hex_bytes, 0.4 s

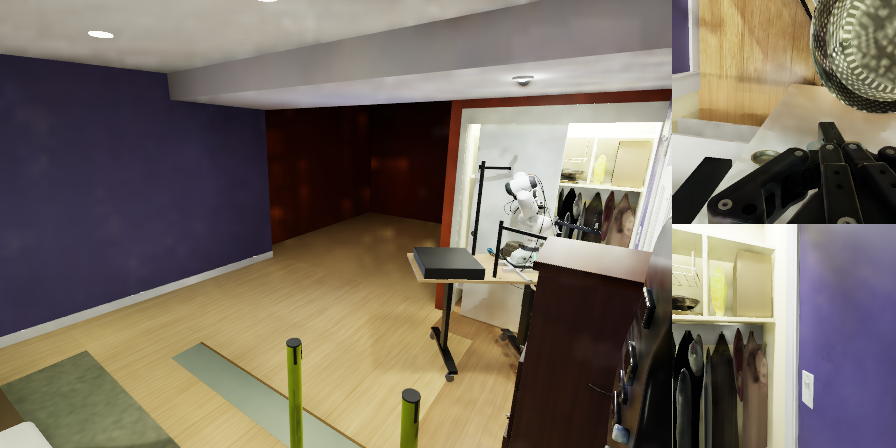R 1687 782 2847, 8 99 -15, -83 15 53, 0. Camera 1067, 0 26 96, 100 0 0

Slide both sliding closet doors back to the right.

7D3A7B7FA86579A636FFF
